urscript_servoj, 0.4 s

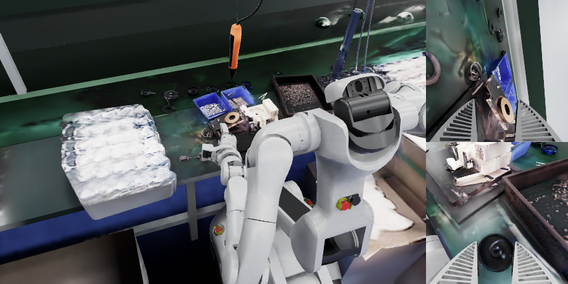R joints -109 -56 28 -125 26 -40 49, 402 -275 33, 42 51 -75, 77 -64 -1, 55. L joints 121 24 0 -143 -98 -4 20, 438 180 104, 92 -20 -34, 30 -20 93, 65. Camera -528 529 1081, 67 -22 -71, -31 -95 0
servoj([-1.9011, -0.9836, 0.4953, -2.1794, 0.4618, -0.6987, 0.8508]) # right
rq_move(138) # right
servoj([2.1201, 0.4158, -0.0055, -2.5039, -1.7018, -0.0636, 0.3466]) # left
rq_move(118) # left

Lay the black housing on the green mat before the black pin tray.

servoj([-1.9009, -0.9826, 0.4898, -2.1750, 0.4587, -0.6887, 0.8485]) # right
rq_move(158) # right
rq_move(115) # left
